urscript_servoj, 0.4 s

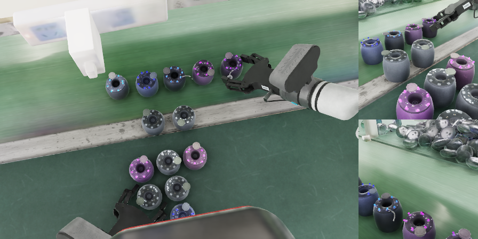R joints 27 86 -159 -56 -143 21 204, 430 -184 39, 63 51 -59, 63 -78 0, 64. L joints 34 -105 142 89 41 10 -41, 181 63 28, 60 -54 -59, -67 -74 0, 62. Camera 118 8 783, 28 -5 -96, -18 -98 0
servoj([0.4658, 1.5075, -2.7670, -0.9776, -2.4953, 0.3705, 3.5627]) # right
rq_move(7) # right
servoj([0.5955, -1.8354, 2.4866, 1.5455, 0.7217, 0.1786, -0.7206]) # left
rq_move(13) # left

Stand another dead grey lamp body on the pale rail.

servoj([0.3983, 1.3452, -2.7481, -1.2401, -2.5012, 0.2945, 3.5139]) # right
rq_move(1) # right
servoj([0.6179, -1.8057, 2.4929, 1.5913, 0.7217, 0.1713, -0.7208]) # left
rq_move(122) # left
